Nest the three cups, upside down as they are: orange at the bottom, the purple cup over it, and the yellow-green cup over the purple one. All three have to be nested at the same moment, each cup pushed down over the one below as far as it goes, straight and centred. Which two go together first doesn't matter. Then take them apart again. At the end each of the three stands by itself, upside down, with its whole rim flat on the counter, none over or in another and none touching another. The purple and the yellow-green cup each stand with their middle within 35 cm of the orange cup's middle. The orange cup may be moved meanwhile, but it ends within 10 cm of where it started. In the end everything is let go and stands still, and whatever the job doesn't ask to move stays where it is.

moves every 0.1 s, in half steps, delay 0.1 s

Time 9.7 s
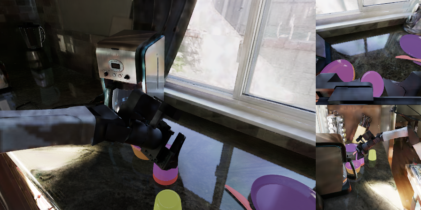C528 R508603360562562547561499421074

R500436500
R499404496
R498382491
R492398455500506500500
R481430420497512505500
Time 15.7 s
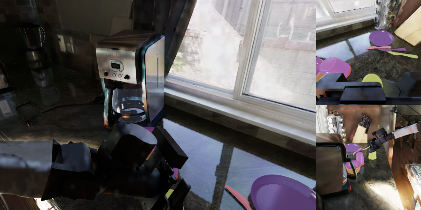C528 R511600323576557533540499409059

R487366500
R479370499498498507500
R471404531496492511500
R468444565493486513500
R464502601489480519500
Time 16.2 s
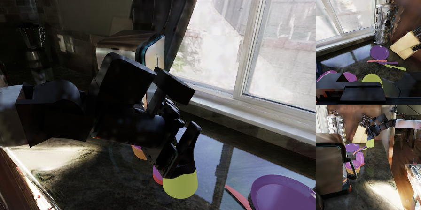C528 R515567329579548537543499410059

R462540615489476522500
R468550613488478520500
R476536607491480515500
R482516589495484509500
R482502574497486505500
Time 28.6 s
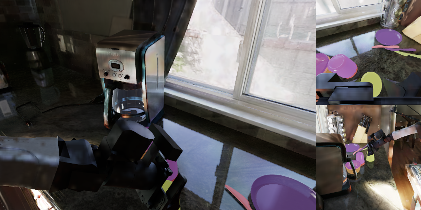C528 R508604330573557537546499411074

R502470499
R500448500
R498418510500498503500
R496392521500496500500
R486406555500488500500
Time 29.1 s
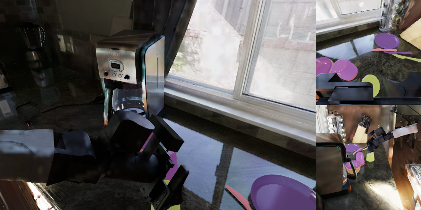C528 R511593331575554537545499411074

R470440584500482503500
R457488612496474508500
R452522631495470509500
R465550619493474513500
R477574599491478515500
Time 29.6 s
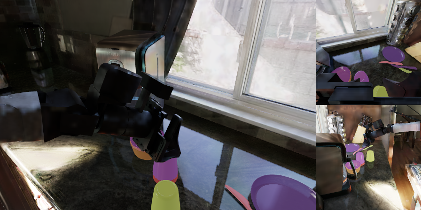C528 R507578347574547548555499416074

R487572560490486516500
R492558535492492512500
R495536522495494509500
R494530521495494509500
R495530519495494509500
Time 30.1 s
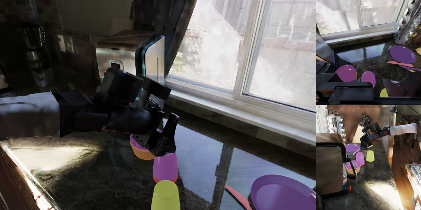C528 R505584354571550551559499419074

R495530519495494509500
R491532518495494509500
R487534513495494509500
R488524507495496507500
R494510502
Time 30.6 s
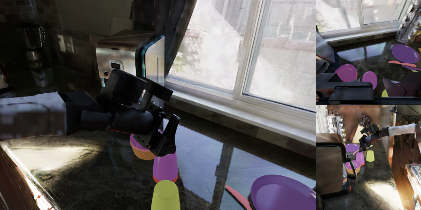C528 R505587357568553550560499420074

hold
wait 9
R508516507500500503500
R513534510497500505500
R520552515493500508500
R523564515492500512500
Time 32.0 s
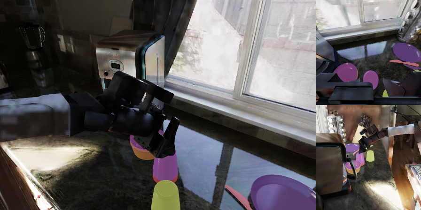C528 R506590358567555550561499420074

R517558512492500512500
R511544507493500511500
R504528502493500508500
R503516500497500505500
R502510499497500503495
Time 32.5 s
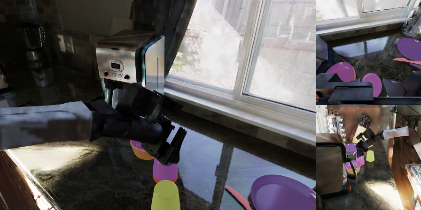C528 R509598360564560548561499421074

R500510497497500503495
R500510497
R500512497
R500512497
R500510497
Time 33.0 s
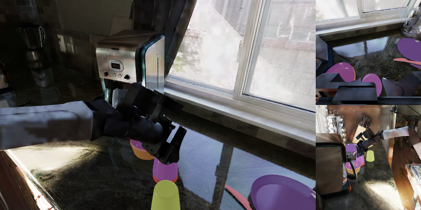C528 R509599360564560548561499421069

R500508497
R500502497498502501486
R500498497500502500486
R502498499500502500494
R502498499500500500495
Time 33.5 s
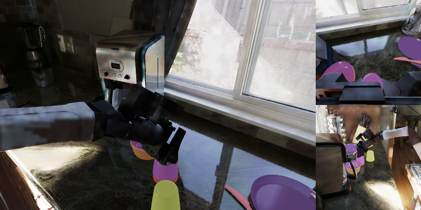C528 R509600360563562548561499421060

R502498499500500500495
R503488500502500499505
R501480502
R501464502
R502454499
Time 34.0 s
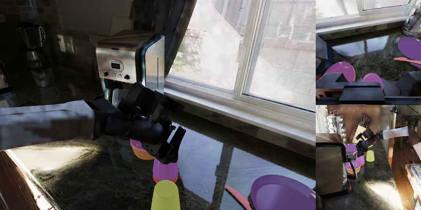C528 R509598360563562548561499421060

R500444497
R497440497
R495440497
R493442495497500505500
R491452492495500507500
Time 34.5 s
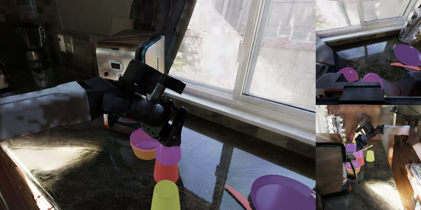C528 R510584361565558549561499421060

R488462489493502508500
R486488489492502509500
R487510487493500511500
R487524490493500511500
R492524493493500508500
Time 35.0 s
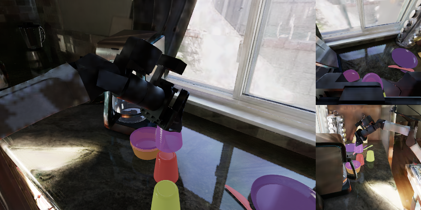C528 R510574361565558549561499421060

R495516497497500505500
R497510497
R499504498
hold
hold
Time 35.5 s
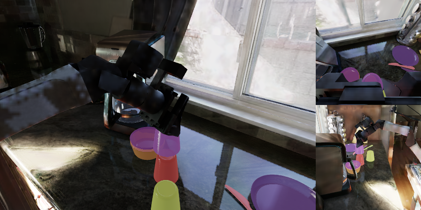C528 R509577360563561548561499421060

R481480495
R460458492
R420450480500496500500
R382440475502490499500
R357440469505486493500
R366432477513484484500
R400470488518486481500
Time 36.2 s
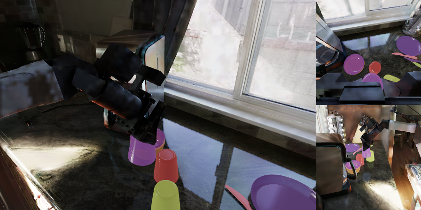C528 R490580355554570546565499424060

R433514497518490481500
R474558509516494485500
R497578515516496485500
R513570523516498482500
R519554526519498479500
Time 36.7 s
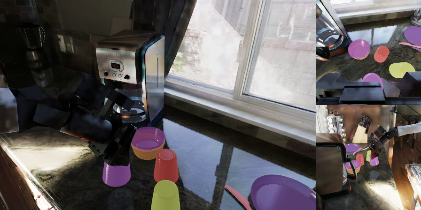C528 R476596350551571548569499428060

R522520531522500477500
R524504532522498477500
R513496523517498483500
R506494513511498488500
R499494508505498493500
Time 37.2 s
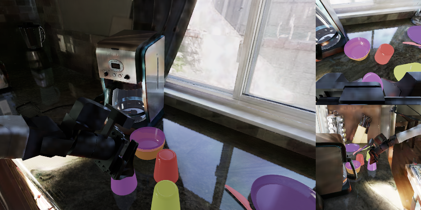C528 R478605353556563553569499428060

R495494504
R495494504503500497515
R495494504503498497515
R495494504503498497511
R498490504
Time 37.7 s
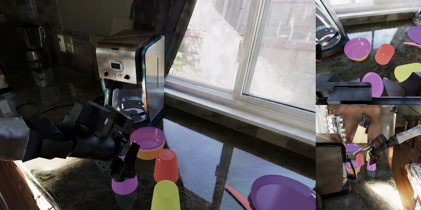C528 R478606353556564553569499428075

R501484504503500495500
R504482505505500493500
R503484503505500496500
R503486500
R502458499
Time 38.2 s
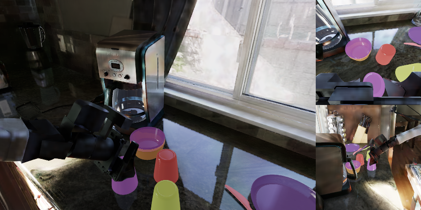C528 R478605354557562554570499428074

R502430499
R497394493
R491366486
R477374475
R465398464494502505500
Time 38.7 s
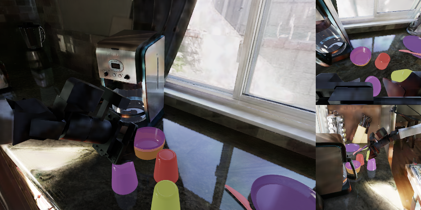C528 R479588355559557557570499428074

R468456464489502512500
R475500472486500514500
R482524481486500514500
R487526484487500513500
R491520489490500510500
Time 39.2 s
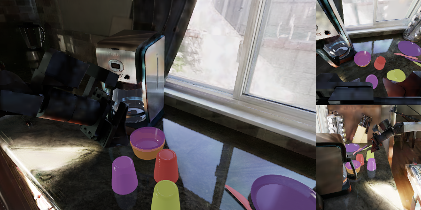C528 R475577351559557557570499428074

R494516492492500509500
R498512494493500508500
R500508497
R503510500
R504514502
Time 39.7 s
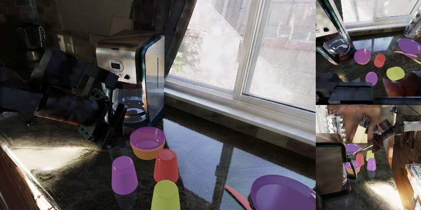C528 R474577350558560555570499428074

R504514502
R503508503
hold
R501494502
R501494502
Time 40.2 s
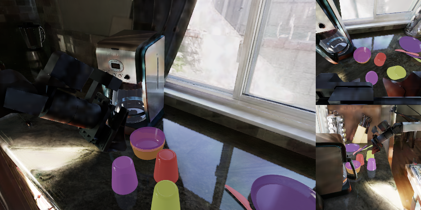C528 R474580350556563554570499428074

R501494502
R500494503
R501494502
R501494502
R501494502
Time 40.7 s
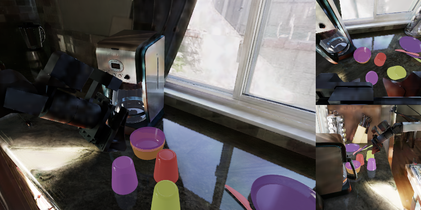C528 R474580350556563554570499428074

R501494502
R501494502
R503494500
R501494502
R501494502
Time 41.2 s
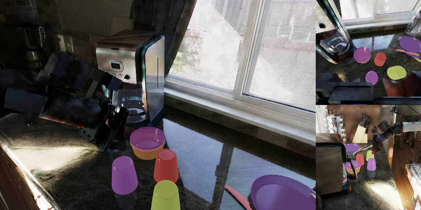C528 R474580350556563554570499428074

R501494502
R501494502
done
